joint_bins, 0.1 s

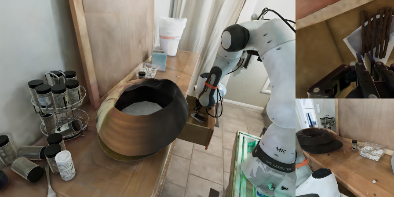R joints -42 51 -13 -117 -28 179 -9, 347 -483 71, -1 -27 -96, 20 94 -27, 12. Camera 240 594 789, 37 -76 -53, -88 -48 6

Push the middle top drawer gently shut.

125 113 131 121 128 120 125 37
